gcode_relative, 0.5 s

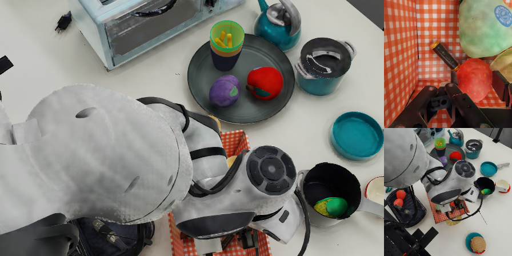R 513 -107 47, 2 11 -99, 49 87 10, 50. Camera 280 -258 960, 28 35 -89, 78 -63 0

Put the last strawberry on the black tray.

G91 G1 X0.4 Y-0.5 Z2.0 A-0.2 B-0.1 C-0.2 S0.0
